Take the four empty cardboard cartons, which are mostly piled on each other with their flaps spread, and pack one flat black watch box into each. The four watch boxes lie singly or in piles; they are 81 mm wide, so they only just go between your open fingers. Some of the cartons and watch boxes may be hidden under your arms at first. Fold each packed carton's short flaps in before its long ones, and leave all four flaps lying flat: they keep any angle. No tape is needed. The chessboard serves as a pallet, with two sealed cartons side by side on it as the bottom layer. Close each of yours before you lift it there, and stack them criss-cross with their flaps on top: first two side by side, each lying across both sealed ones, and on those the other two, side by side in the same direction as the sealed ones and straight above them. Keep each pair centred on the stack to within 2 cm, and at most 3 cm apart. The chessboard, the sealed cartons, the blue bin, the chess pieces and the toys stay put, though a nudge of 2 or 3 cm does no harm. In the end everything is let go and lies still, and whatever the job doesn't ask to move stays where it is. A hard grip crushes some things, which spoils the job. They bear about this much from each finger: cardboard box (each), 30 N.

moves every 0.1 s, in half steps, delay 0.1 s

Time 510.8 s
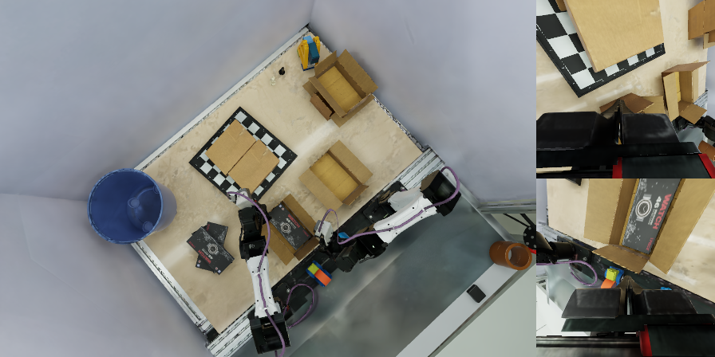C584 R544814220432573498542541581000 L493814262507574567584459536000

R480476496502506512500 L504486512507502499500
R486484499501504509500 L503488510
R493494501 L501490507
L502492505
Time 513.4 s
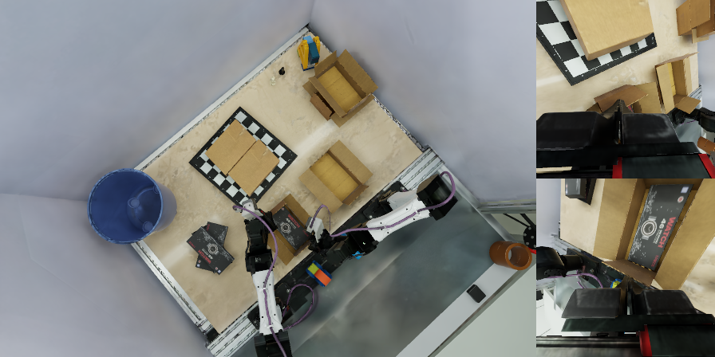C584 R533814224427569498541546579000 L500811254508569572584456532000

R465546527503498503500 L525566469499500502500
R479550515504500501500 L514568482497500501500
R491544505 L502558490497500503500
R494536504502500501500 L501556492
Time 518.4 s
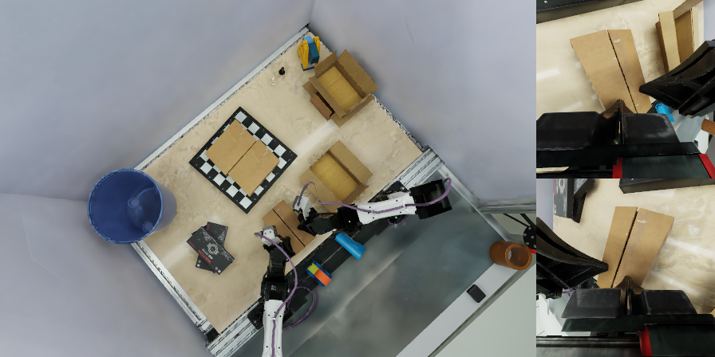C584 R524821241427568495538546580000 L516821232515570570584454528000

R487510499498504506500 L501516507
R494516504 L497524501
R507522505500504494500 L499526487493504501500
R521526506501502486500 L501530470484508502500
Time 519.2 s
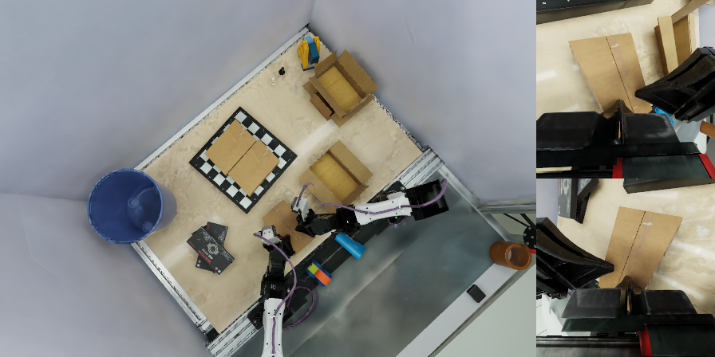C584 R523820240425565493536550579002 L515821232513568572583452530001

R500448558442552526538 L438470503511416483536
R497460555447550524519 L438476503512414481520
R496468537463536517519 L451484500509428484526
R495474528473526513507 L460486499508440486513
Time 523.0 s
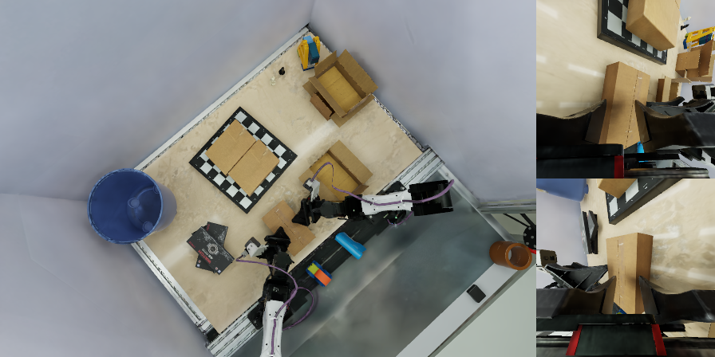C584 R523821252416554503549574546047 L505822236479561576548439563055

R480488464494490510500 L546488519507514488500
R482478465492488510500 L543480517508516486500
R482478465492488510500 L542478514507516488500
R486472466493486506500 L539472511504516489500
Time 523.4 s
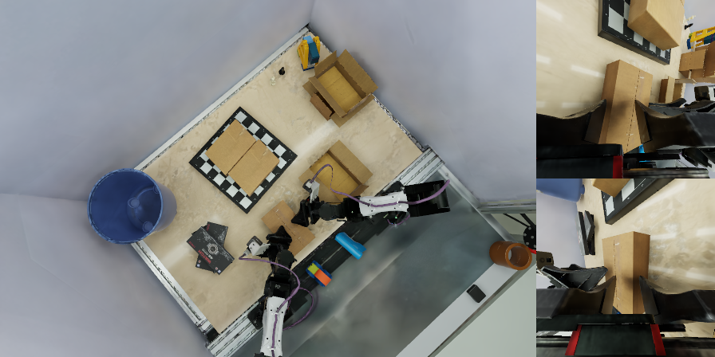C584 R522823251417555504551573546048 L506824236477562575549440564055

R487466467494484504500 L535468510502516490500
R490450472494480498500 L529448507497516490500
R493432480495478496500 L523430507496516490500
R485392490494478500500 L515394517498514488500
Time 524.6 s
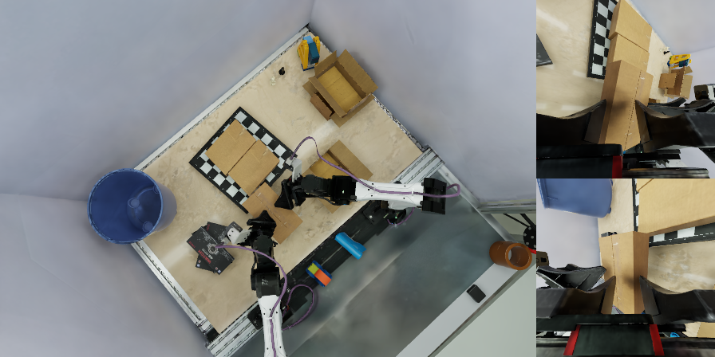C584 R504790268418557498548572550049 L488791252472563573545442568056

R391492547492468510500 L444464629525518493500
R395490548492470510500 L444462630525518493500
R398494550493470508500 L444464629522518494500
R399498548491472505500 L443472626518516492500
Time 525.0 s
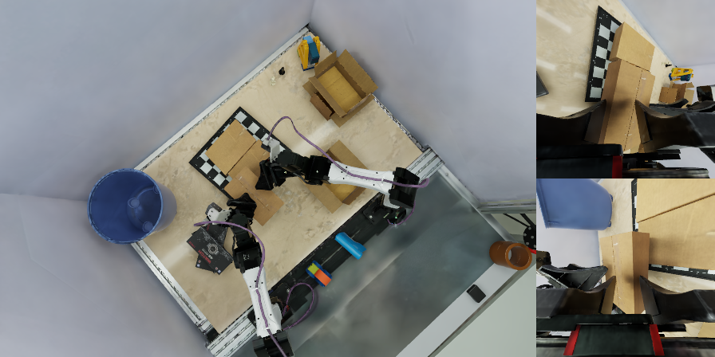C584 R487792283419558494547572551049 L472794267470564570541442570056

R398502545490472504500 L443478621516514491500
R408500536491474505500 L454480609516514491500
R419500526491476507500 L464480600516514493500
R438492505494480509500 L489474577517516494500
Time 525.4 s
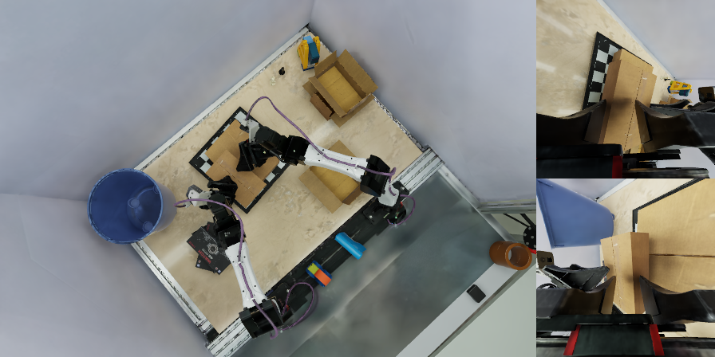C584 R470793299418557492545572552049 L456796282467565569538442572056

R449484493495482513500 L503468564517516494500
R467486474494482510500 L523468544517518494500
R480488464494482510500 L533468537516518493500
R487494458493482508500 L539472533516520493500
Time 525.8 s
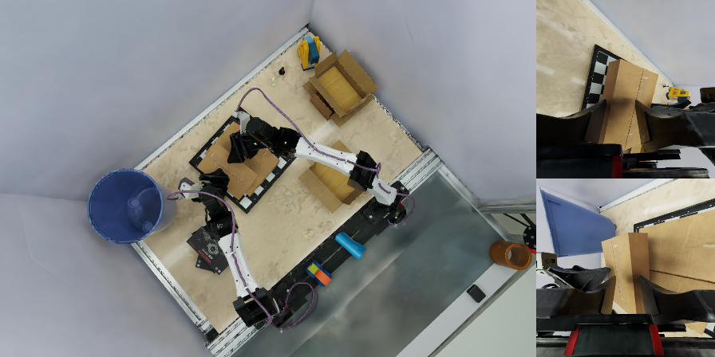C584 R464792305417555493544573553049 L451796287465564569537442572056

R489496457493482506500 L539472533516520493500
R489496457493482506500 L539472533516520493500
R489496457493482506500 L539472533516520493500
R491496458491482505500 L539472533516520493500
R490496460491484505500 L538472530516518493500
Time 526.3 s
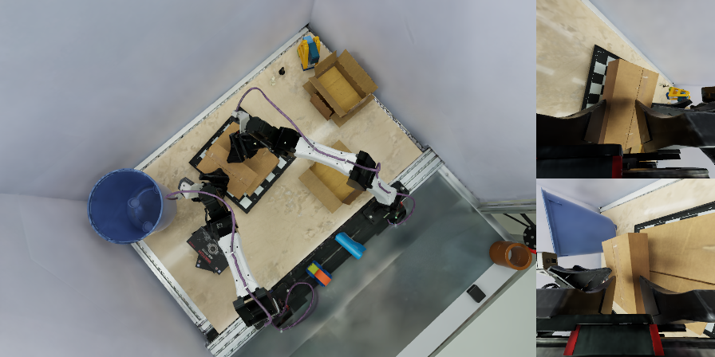C584 R464792305417555493543572554049 L451796287466564569537442572056

R491496458491484505500 L538472530516518493500
R491494458491484505500 L538470530516518493500
R491494458491484505500 L538472530516518493500
R491508475493492506500 L525488529513518494500
R488522493497500507500 L512504529512518498500
R486532486495496507500 L514512536514518497500
R486538477494492509500 L517514539517518496500
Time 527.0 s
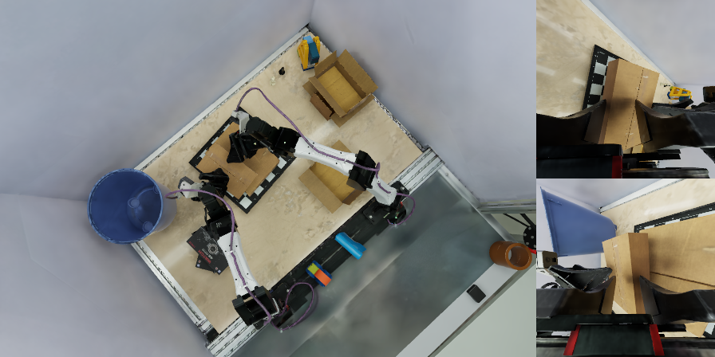C584 R463794305416554493542573554049 L450798288466564569539442572056

R490538483496494505500 L516514530514512497500
R494546487497496503500 L514520519512510498500
R499548491494498498500 L515526506506506496500
R506552496496500494500 L510530497501504496500
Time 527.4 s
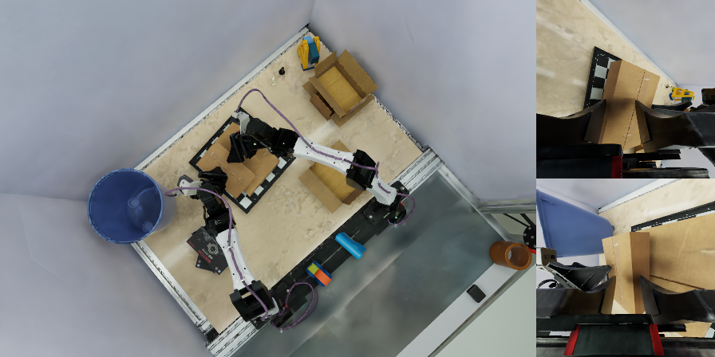C584 R463798306416554493542573554049 L448801289466563570540442571056

R508544501497502492500 L506528491500504496500
R512540507497504492500 L501530486495502496500
R515532510497502492500 L501528481495504496500
R522530515496500494500 L499526476496504494500
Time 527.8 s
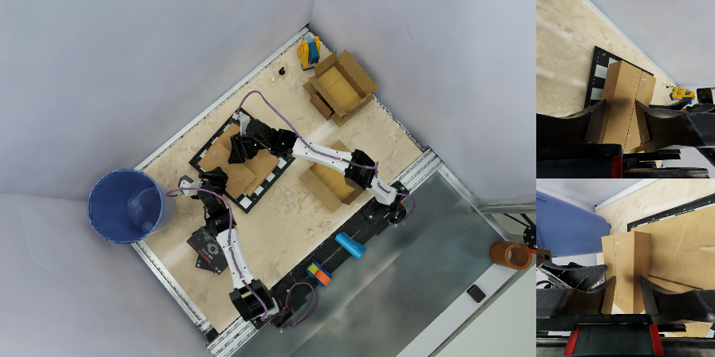C584 R464801305417555493544572554049 L449802289466563570540442571056

R530522521496500494500 L497524469494506493500
R538516524495498491500 L494518461492508493500
R536488534498502495500 L477490456495502496500
R538462552503506499500 L464466451496496500500
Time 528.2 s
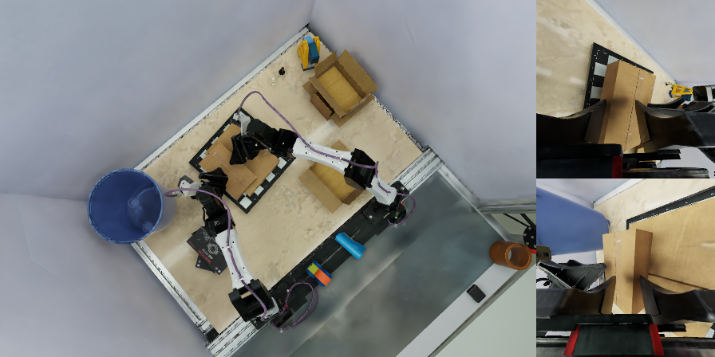C584 R465803305418556489543573553049 L449803289470563572540440569056

R532462549505508498500 L467468454495494502500
R526460543506508500500 L477470461495496502500
R520462532506506500500 L487478469
R517468522506504500500 L493492469493498501500
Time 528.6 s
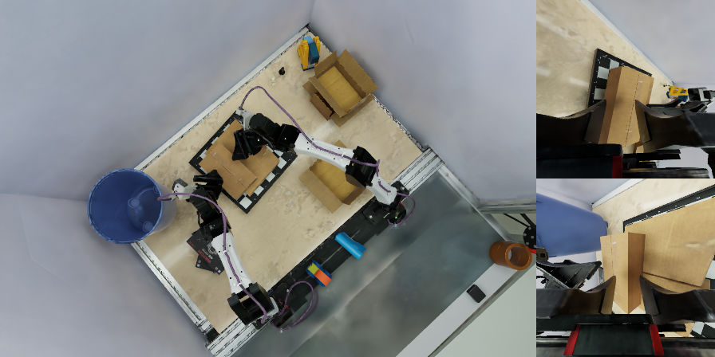C584 R467802308418557490545574551049 L446800287470562572539439569056

R517468522506504500500 L491498468493498501500
R517468522507504503500 L488498470493496501500
R515470521506504502500 L490498472493496501500
R512474520506504502500 L494502478493498501500
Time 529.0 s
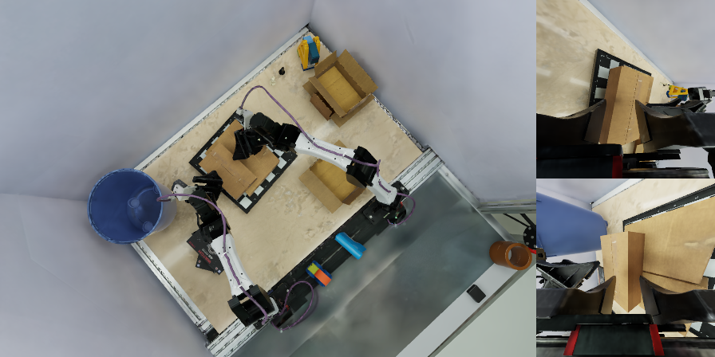C584 R468801309418557490545573551049 L445798285469562572539440569056

R508490512 L499510487
R502508505 L503514493
R500518500 L501512496
R498516499 L501510498
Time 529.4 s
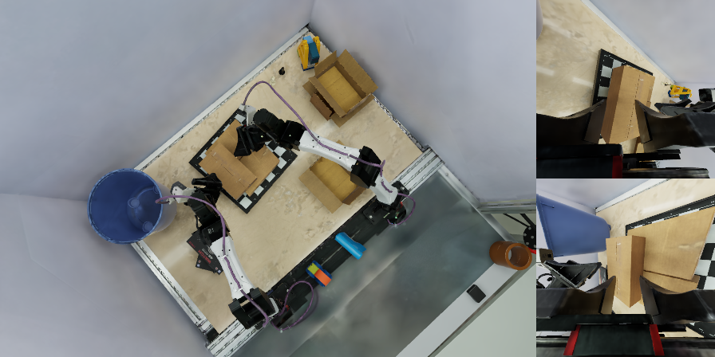C584 R469796311417556492544573552049 L445798283469564571540441570056

R498514499 L500510500
R498514499 L500508500
R499512497 L500506500
R497512497 L499506502
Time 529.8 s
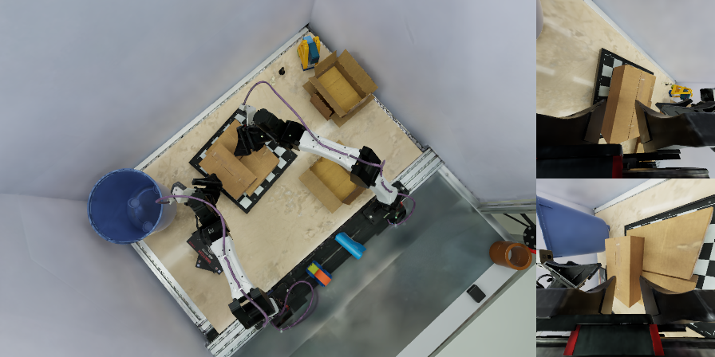C584 R469797312418556493545572552049 L445798283470564570540441571056

R497512497 L499504502
R499512497
R498512499
R500512500
R500512500
R500510500
R498510499
R498510499
R500510500
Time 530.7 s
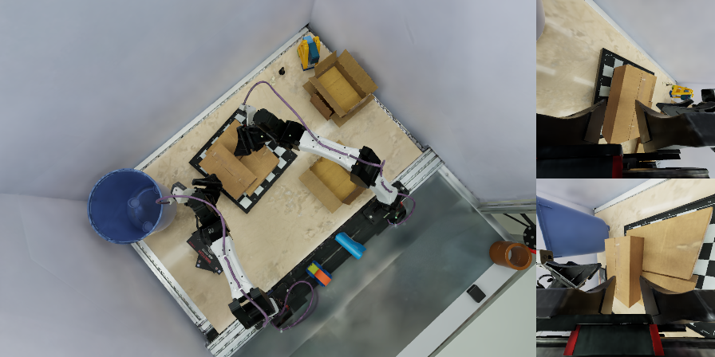C584 R469797312418556493545572552049 L445799283469564570539442571056

R500506500
hold
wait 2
R565500498510472491500 L541506441487514499500
R631502496522442483500 L581512377474528500500
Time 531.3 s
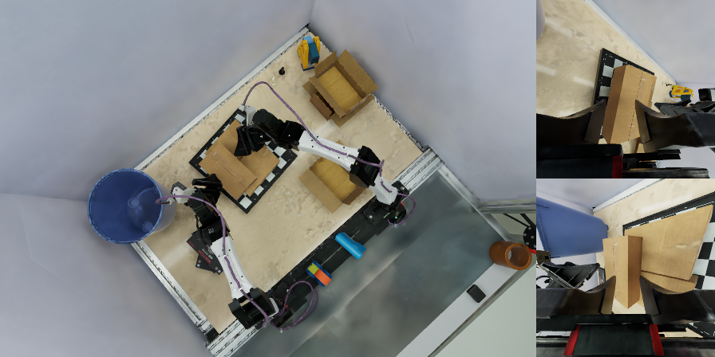C584 R470799311418557492545572553049 L445799283469565570540442571056

R672498491532418474505 L579518325465540506520
R688474493538408474505 L554502306466550510520
R674450490547402480506 L503508314469550513526
R662440483552396482500 L476540312465548512512
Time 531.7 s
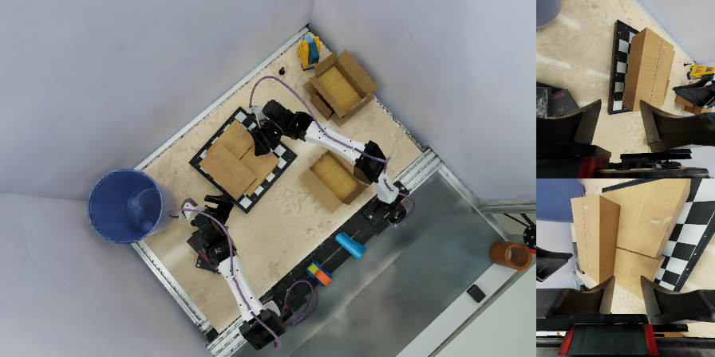C584 R490806314433571478537558573053 L452801260476573564551453572076

R656442481554392483505 L473566315460548508508
R656450481553392480500 L476568318459548505500
R652456487555394481505 L479552343471540503500
R648458497556396479500 L479538364480532503500
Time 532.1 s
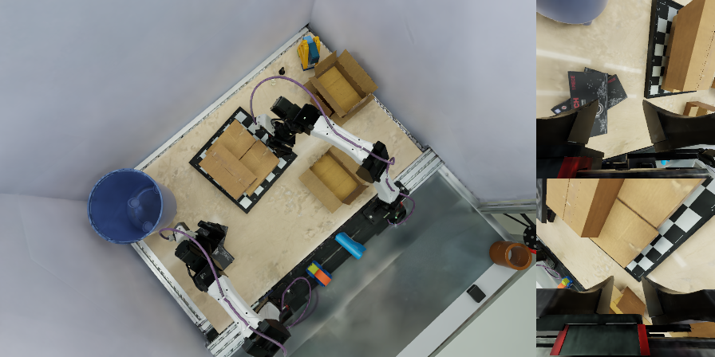C584 R509804313454583469500535594057 L443809233480582553563470571086

R638460506559398483500 L489524403491520501500
R634470510561400481500 L494510435498510499500
R627486506558404480500 L504498469501506498500
R619494504557408482500 L512492487503504497500
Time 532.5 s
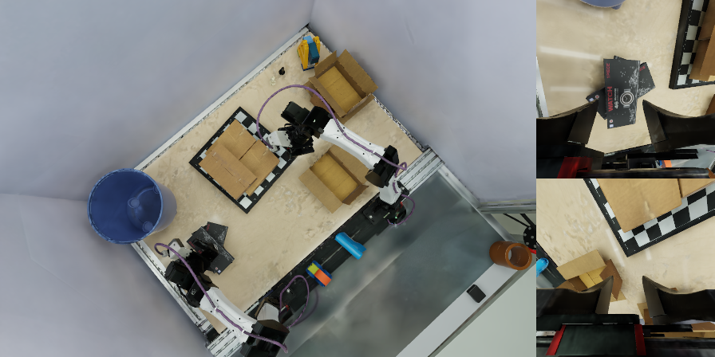C584 R527802314474594476459512590059 L436814217480586548567477571086

R605506495543428485500 L517490496503504497500
R593514488532446491500 L516490498504504495500
R572510481513472494500 L517490496504504495500
R557504475501488496500 L517490496504504495500
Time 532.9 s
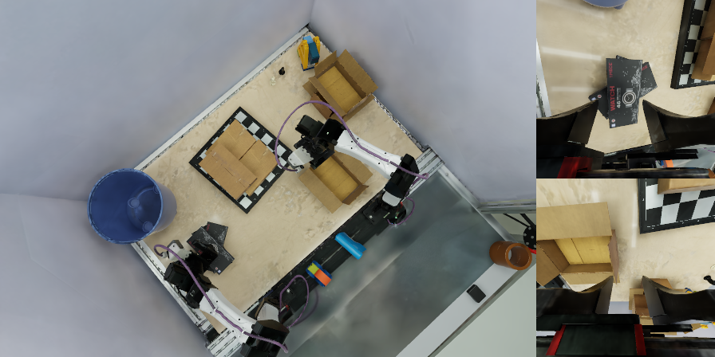C584 R544807312489598487432502574059 L436814217479586548567477570086

R533492483 L517490496504504495500
R520488487 L517492496
R514484491 L514496497
R513482490 L512500498
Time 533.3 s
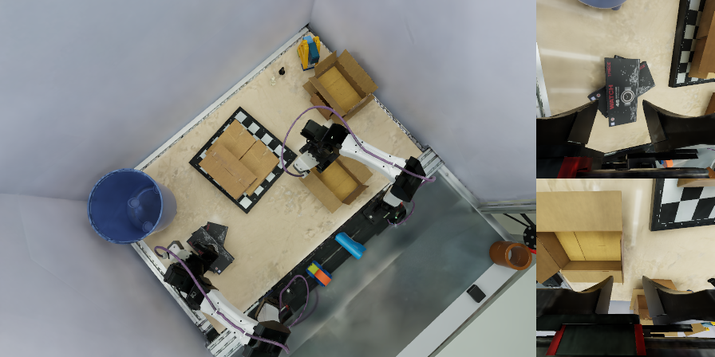C584 R548809310491599487430503571059 L437812217480585549568476569086

R514482491 L507504499
R515482489 L503504497
R515484489
R513488490
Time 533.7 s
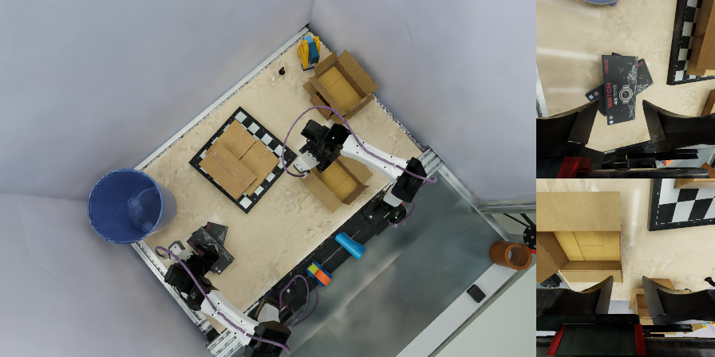C584 R547807310489599488430501571059 L438812216482585550568474569086

R512496492
R509502493495500496500
R504504495
R501504498
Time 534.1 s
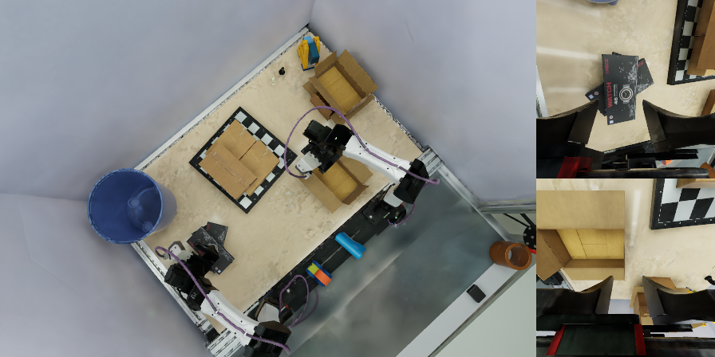C584 R549806309490599487429502571059 L438813216482585550568474569086

hold
hold
R497504501
hold
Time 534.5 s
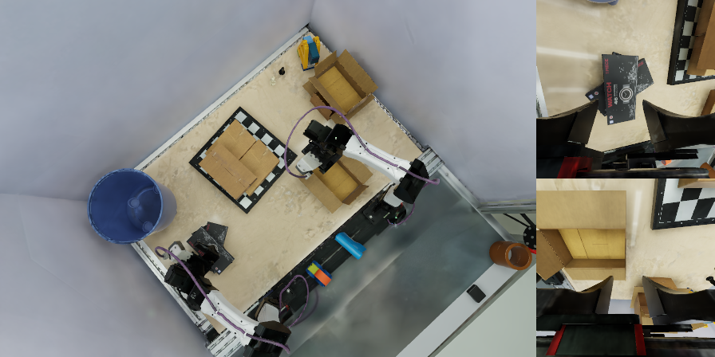C584 R549806309490599487429502571059 L438813216482585550568474569086

hold
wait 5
R488526508502502505500 L493516506500502504500
R479548515507504509500 L488530508503504508500
R482566512505504509500 L491542507501504507500
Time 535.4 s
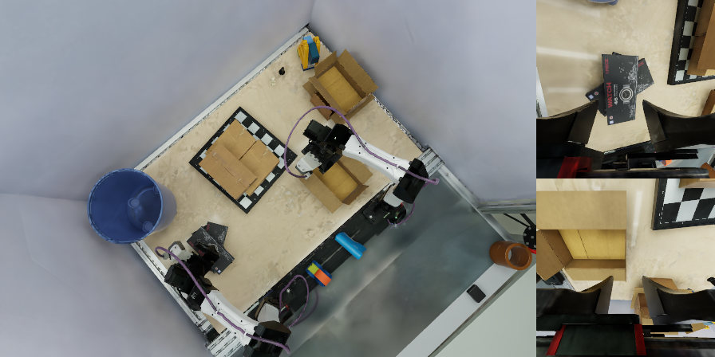C584 R549808309490599486429503571059 L438814216482585550568474569086

R484570513505506509500 L493546506502504505500
R484566513505506509495 L494536504501502503500
R484566513505506509495 L494528504499500502500
R488566508506506507491 L495514507
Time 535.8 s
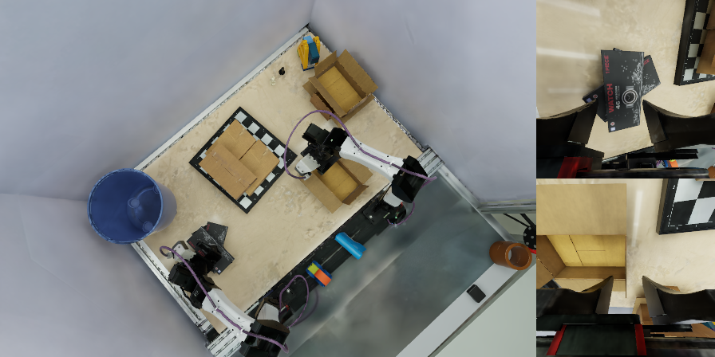C584 R550819309490599486430503571057 L439820216482585550569475568086

R491566505504506506494 L499508508500496500500
R497550503503506503492 L504506510
R497536501501504503495 L509506514
R497514501501504503493 L512504520
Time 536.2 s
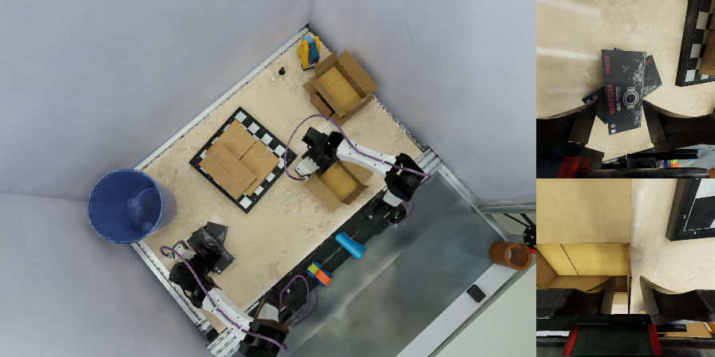C584 R551828308491599486430504571048 L439821216482585550568475569086

R498504499500504500495 L514502523
R498500499500504500493 L513502522499496504500
R498500499500504500495 L508500518495494507500
R498500499500504500493 L499500513490494513500
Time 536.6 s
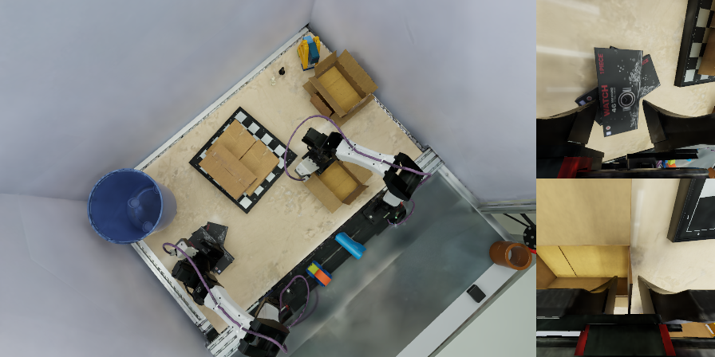C584 R551830308491599486430504571041 L441823218483586548568475569086

L492498510486494520500
R498498499500504500494 L491498507483494526500
L493500506483494526500
R497498501502502501495 L495498507483494526500
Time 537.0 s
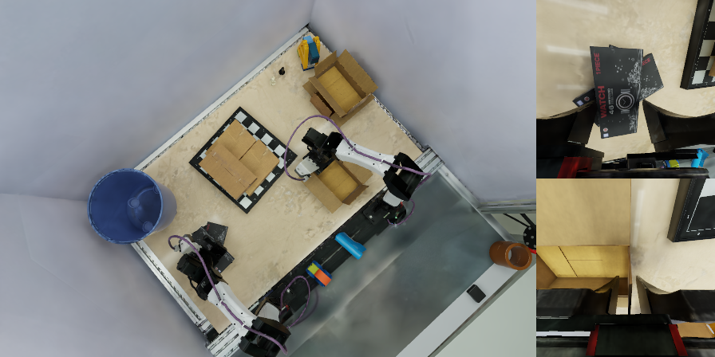C584 R551830308491599486431504572034 L442824219477588542569485571086

L494498509484494524500
L498498510485496522500
L501498513486498520500
L505496515493500512500
